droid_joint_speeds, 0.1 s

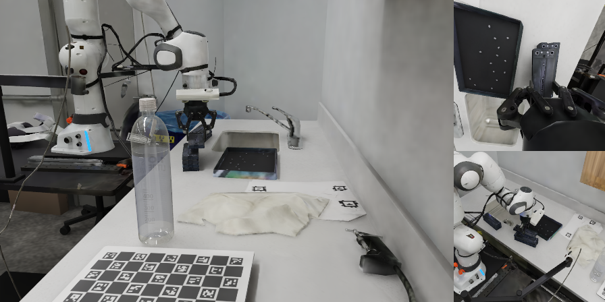R joints 6 0 -17 -153 4 153 -115, 404 -81 85, -2 2 -100, -98 -17 1, 54. Camera 635 -1264 387, -10 95 -28, 99 11 -1

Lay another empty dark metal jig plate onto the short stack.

[-0.05, -0.01, -0.04, -0.08, 0.00, 0.07, -0.08, 0.84]
